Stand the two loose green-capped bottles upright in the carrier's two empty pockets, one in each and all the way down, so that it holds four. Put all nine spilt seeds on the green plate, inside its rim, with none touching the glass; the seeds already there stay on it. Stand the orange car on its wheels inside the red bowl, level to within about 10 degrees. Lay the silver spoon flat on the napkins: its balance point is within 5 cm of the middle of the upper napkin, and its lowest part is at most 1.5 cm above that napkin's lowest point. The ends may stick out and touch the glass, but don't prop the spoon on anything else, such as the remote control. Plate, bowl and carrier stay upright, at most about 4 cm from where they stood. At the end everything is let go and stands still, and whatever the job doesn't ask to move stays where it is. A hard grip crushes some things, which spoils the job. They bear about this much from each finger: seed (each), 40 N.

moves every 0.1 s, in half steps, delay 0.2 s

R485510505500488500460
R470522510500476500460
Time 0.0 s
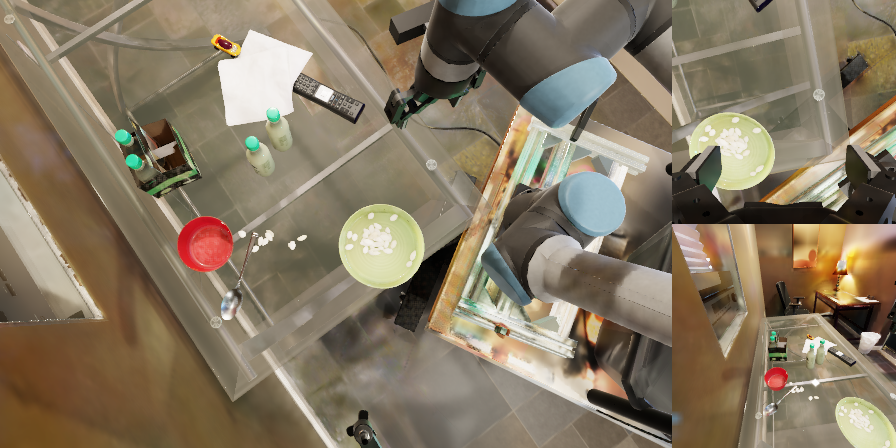C580 R536667326502600497591500542085

R434548524501444503460
R410568532501422503474
R387588540501402503488
R382592541500398500500
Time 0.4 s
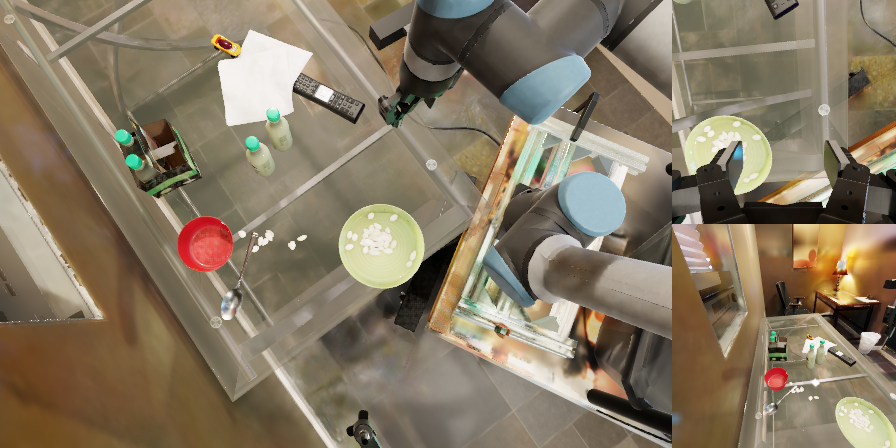C580 R528671329501600498580501560050

R379592542501396503500
R379592542502396501500
R385588540502400501500
R387586540502404501500
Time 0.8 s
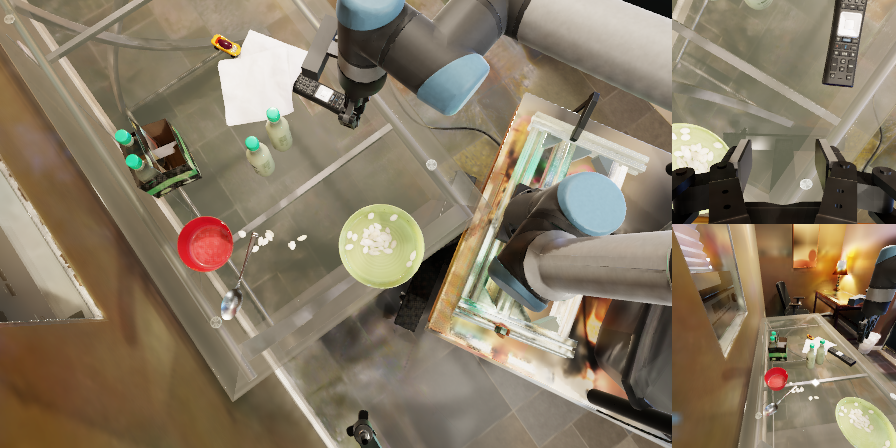C580 R507687337500600499529501596044

R406572532500432500500
R422560525500456500500
R450538514501484498500
R466528510500492500500
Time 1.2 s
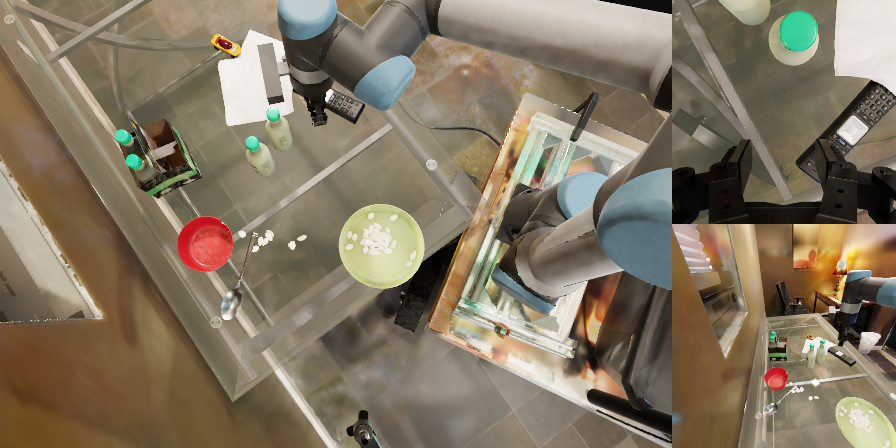C580 R488701344500600500477500597044

R486514503
R495508501
hold
hold
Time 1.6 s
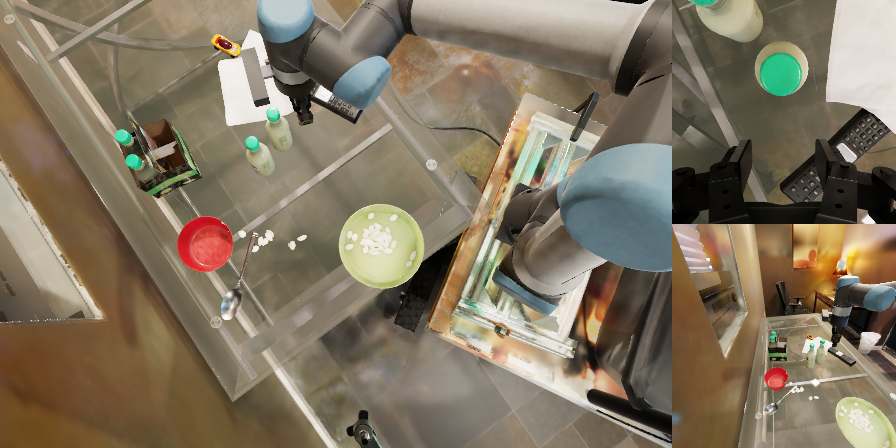C580 R482705346500600500472500596044

R485502493
R468502488
R441502481
R429502478
R441502481
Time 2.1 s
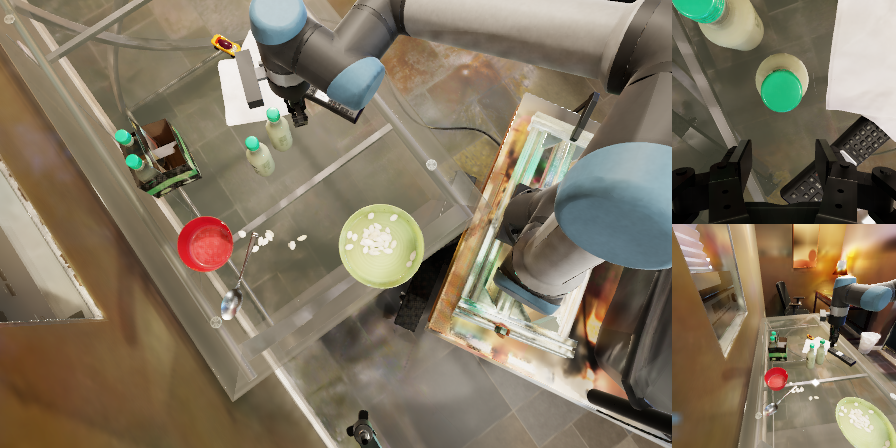C580 R478706345500600500472500596044

R462502486
R485502493
R493502496
hold
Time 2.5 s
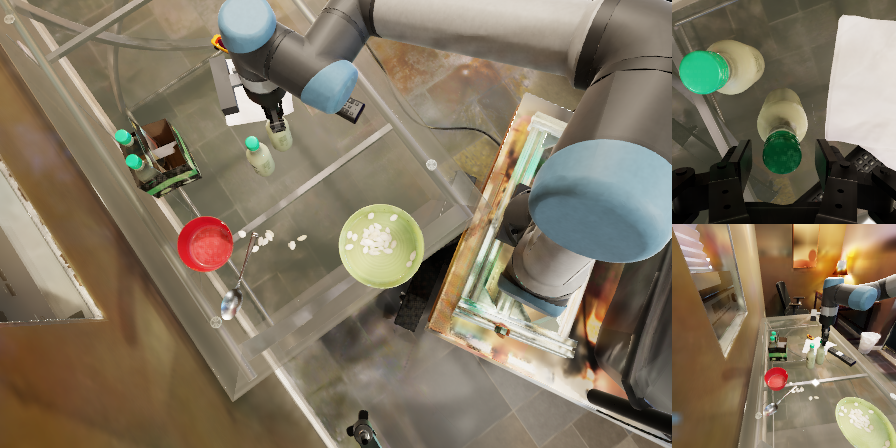C580 R468706342500600500472500596044

hold
R499500497498500499460
R499500497498500499460
R499500497500500500460
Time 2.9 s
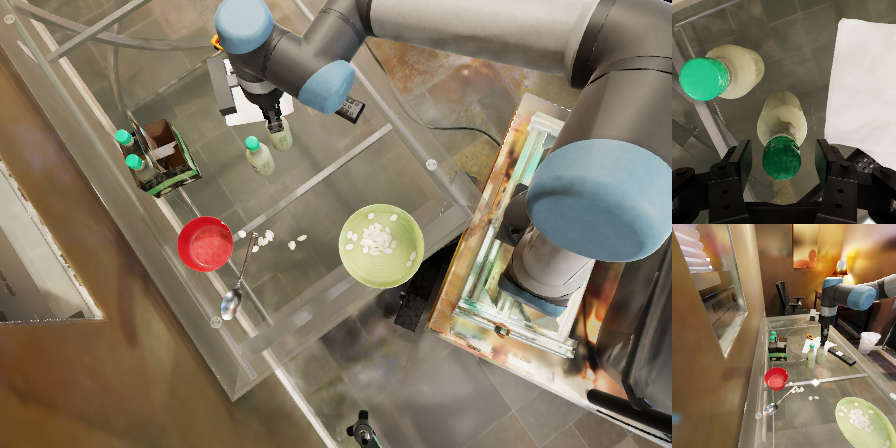C580 R468706342500600500472500596044

R500502500500500500470
R500502500500500500476
R502502501500500500476
R500486500500500500476
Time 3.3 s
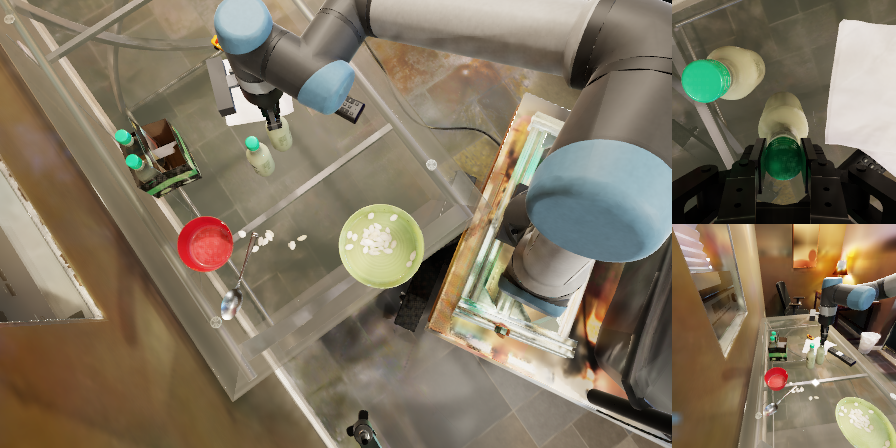C580 R468706342500600500472500596024

R500472500
R473442507500496500490
R444422515500492500490
R407412519500490500490
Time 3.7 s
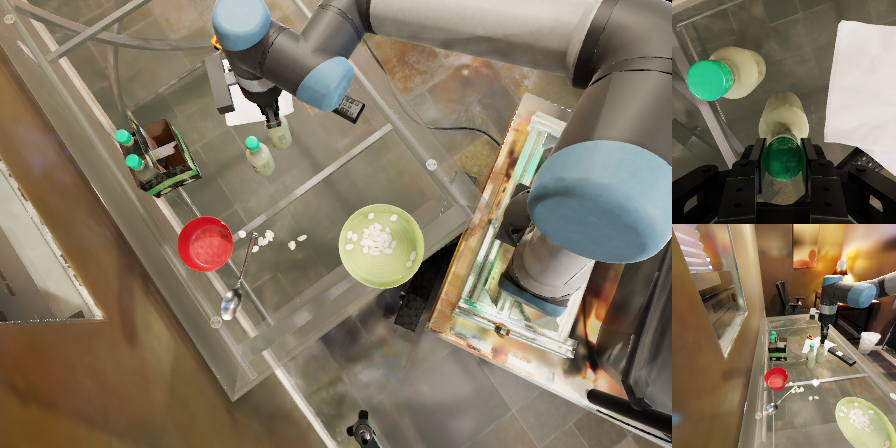C580 R468702342500600500472500596024

R391418514500488500490
R378428501500488500490
R376432493500488500490
R374440480500488500490
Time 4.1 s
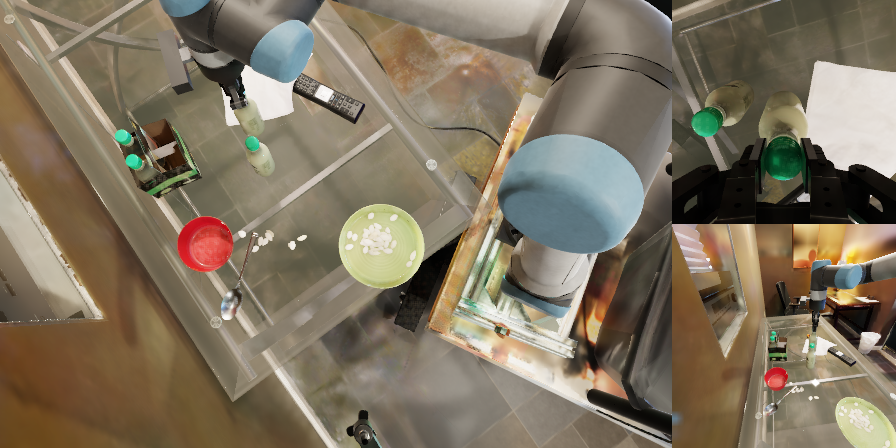C580 R452689345500600500466500594023

R372446472502488501490
R380456467502490501490
R387464467500490500490
R409476473500494500490
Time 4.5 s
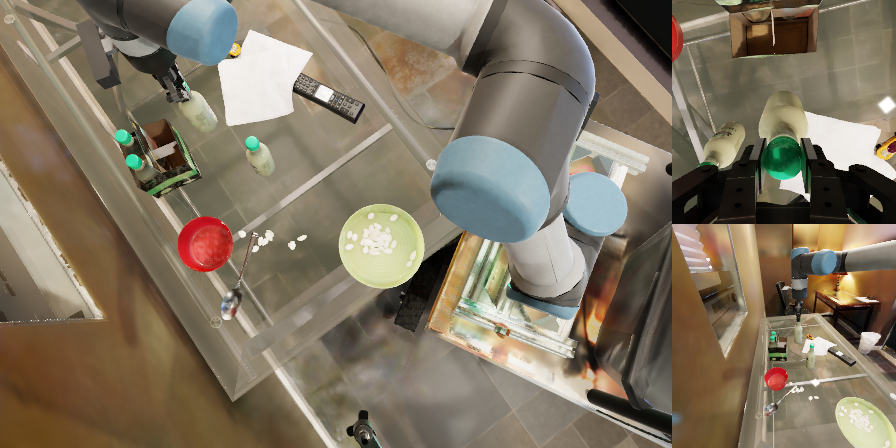C580 R429678341500600500459500591023

R422486479
R451494489
R465496493
R486498496
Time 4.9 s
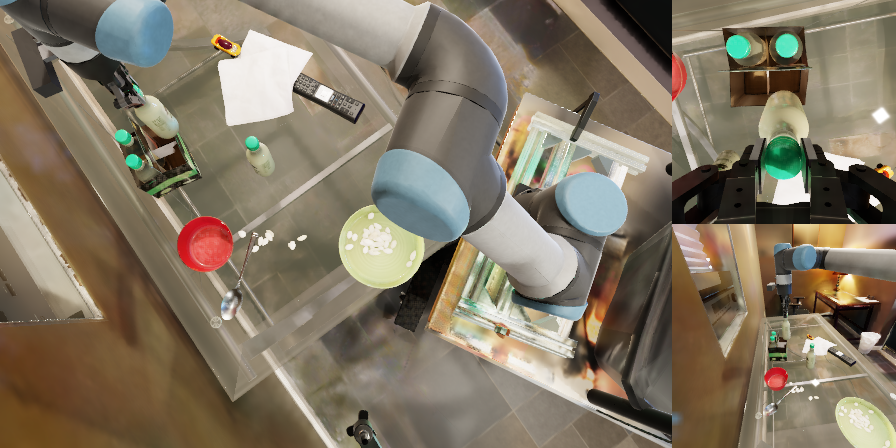C580 R413674337500600501456499590023

R494500499
hold
hold
R500496500
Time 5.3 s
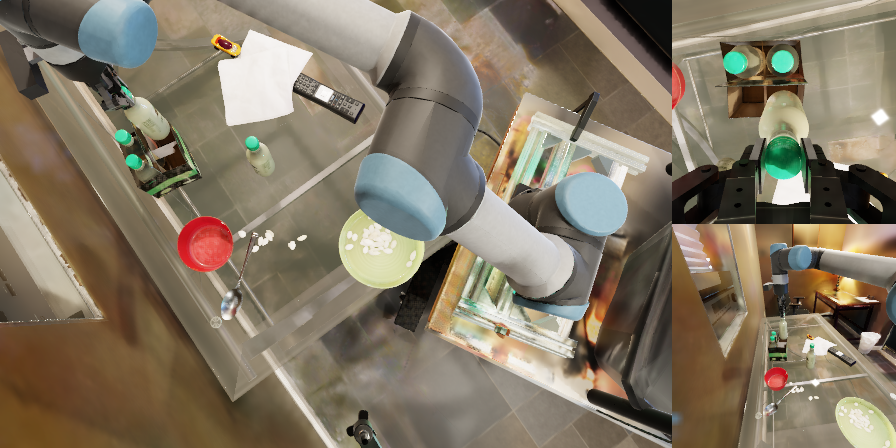C580 R410674336500600501456499590023

R500496500
R500496500
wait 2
R494508499
R486518496
R486536496
R490548497
R497566498
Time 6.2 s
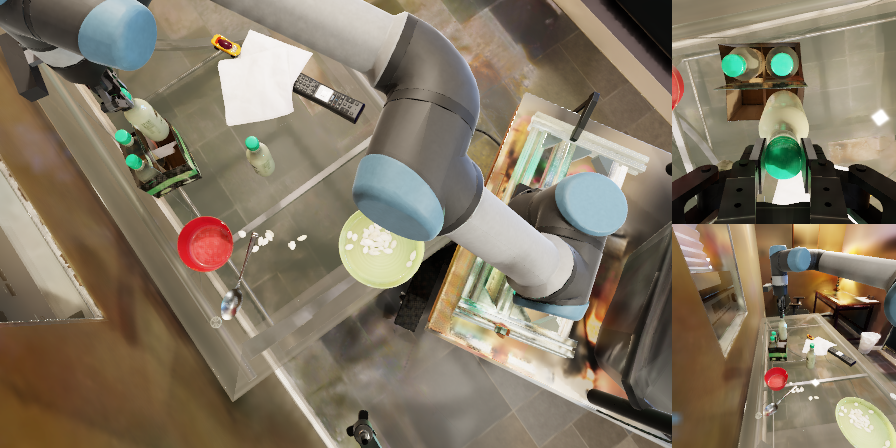C580 R408676336500600501456499590023

R499574497
R501590498
R501596498
R499588497
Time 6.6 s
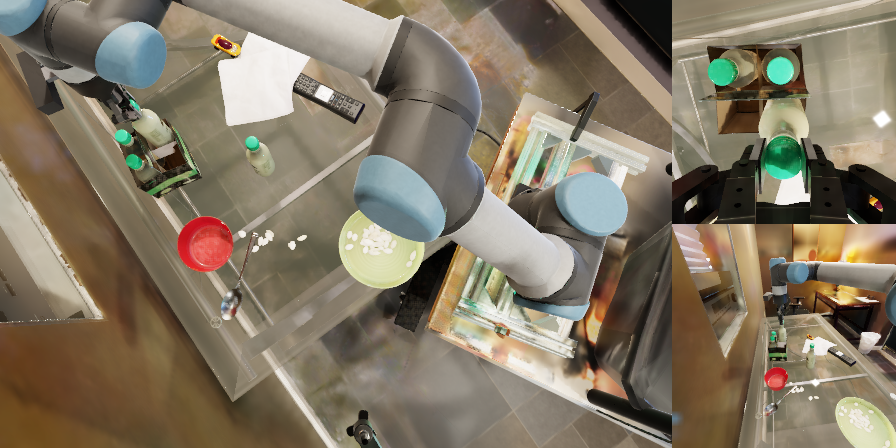C580 R408690336500600501456499590023

R499572497
R501550498
R501536498
R501520498
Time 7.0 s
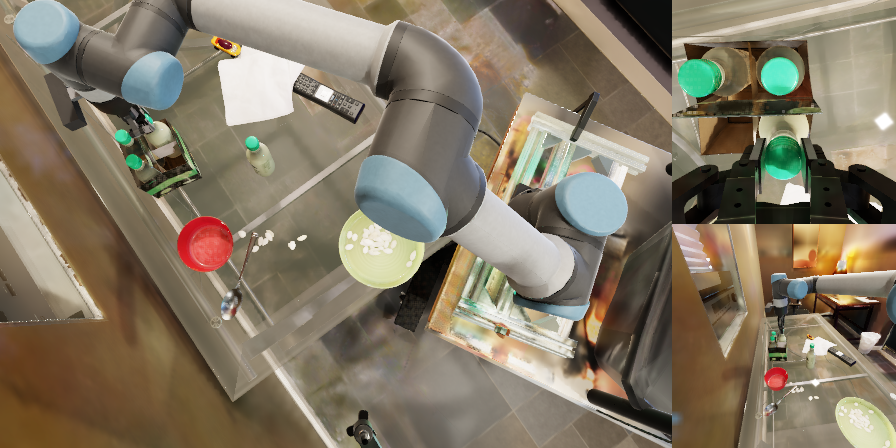C580 R408702336499600501456499590023

R501512498
R501508498
R501508498
R501508498
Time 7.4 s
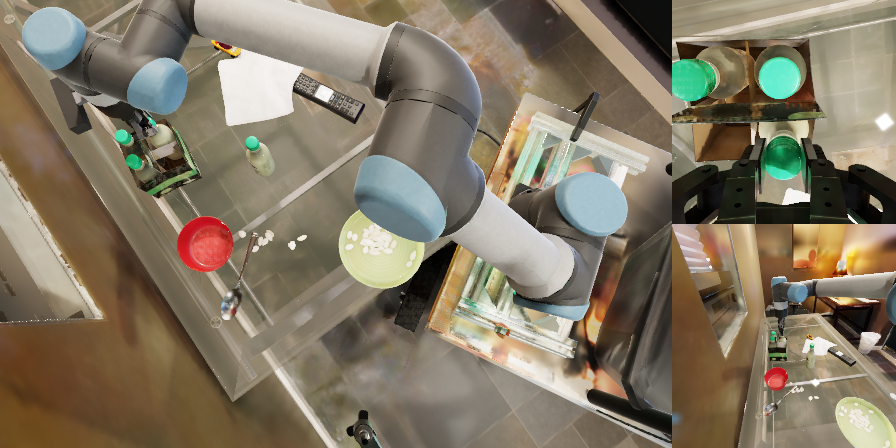C580 R408704336499600501456499590023

R501506498
R501506498
hold
hold
hold
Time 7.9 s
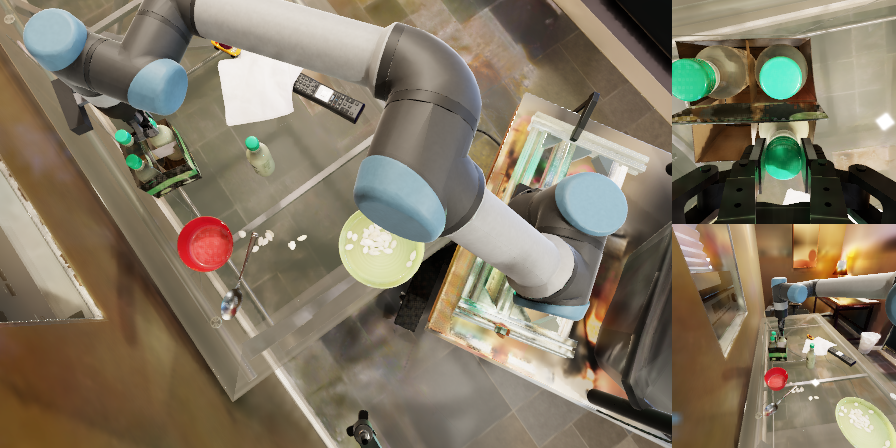C580 R408705335500600501456499590023

hold
R500500500500500500521
R500500500500500500521
R500484500500500500521
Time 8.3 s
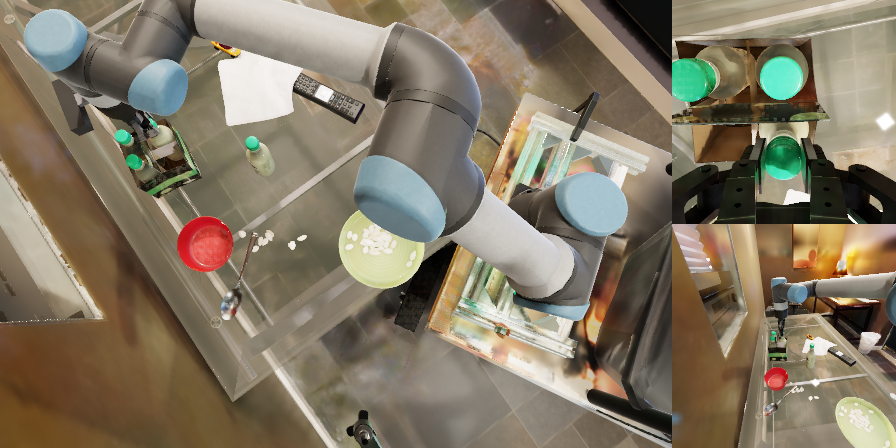C580 R408705335500600501456499590023

R500466500500500500515
R506446501500478500500
R512436500500458500500
R537438501500426500500
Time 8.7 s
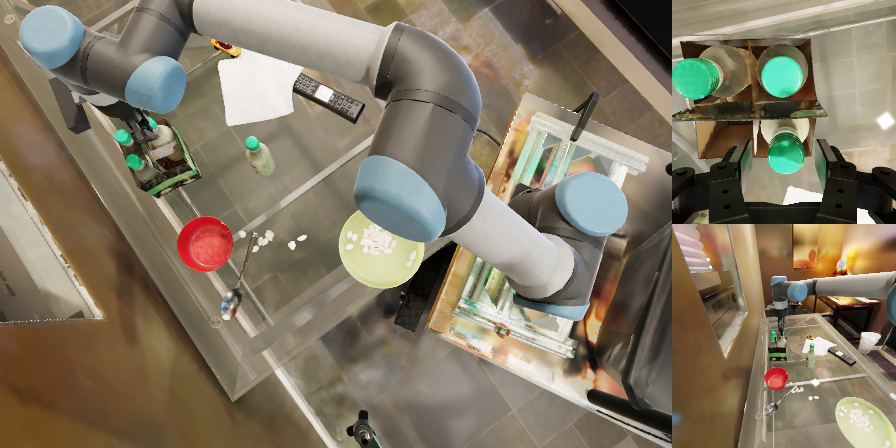C580 R408701335500600500454500589044

R556446504500412500500
R579462505499396502500
R582472507499394502500
R587490506499392502500
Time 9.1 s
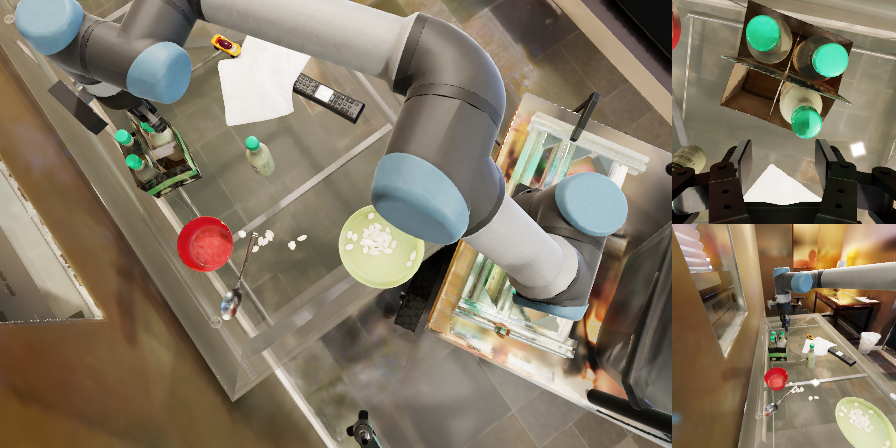C580 R415694335501600500421500561044

R585498507502392501500
R585514507502392501500
R582520507502392501500
R576532506500398500500
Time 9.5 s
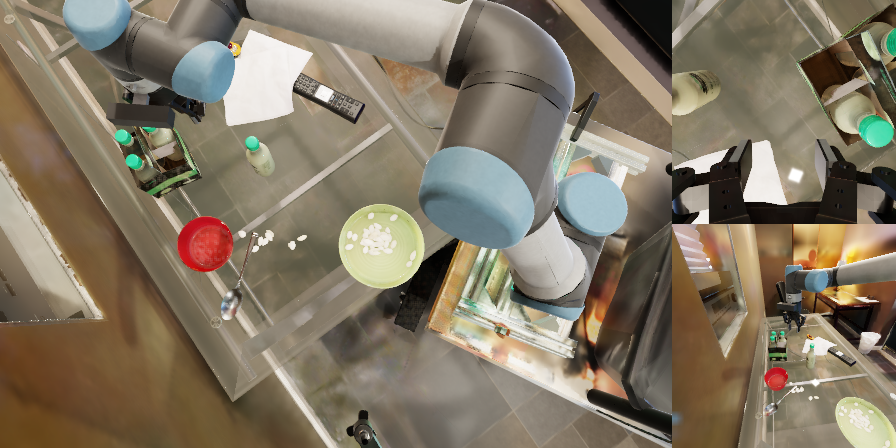C580 R432694335500600500401500489044

R567536505500404500500
R554538507500428500500
R545538506499448502500
R532530505499476502500
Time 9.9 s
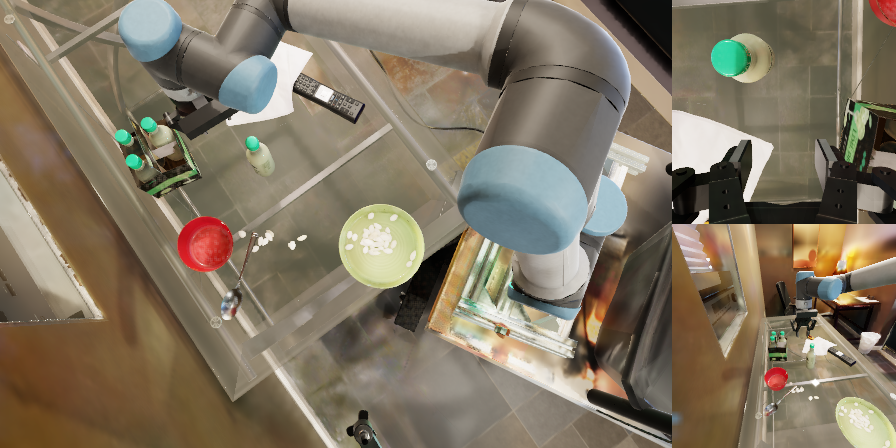C580 R443700335501600500421500439044

R523522504500490500500
R511508504
R506500506
R501496505
